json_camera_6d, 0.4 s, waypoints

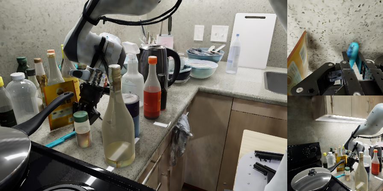R -227 120 730, -33 94 2, 74 27 -61, 20. Camera 422, 0 -91 -41
{"arm": {"position": [-0.227, 0.120, 0.730], "rotation": [0.584, 0.182, 0.791, 0.744, 0.272, -0.611], "gripper": 0.020}}

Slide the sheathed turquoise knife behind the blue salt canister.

{"arm": {"position": [-0.202, 0.096, 0.747], "rotation": [0.543, 0.144, 0.827, 0.789, 0.248, -0.562], "gripper": 0.000}}
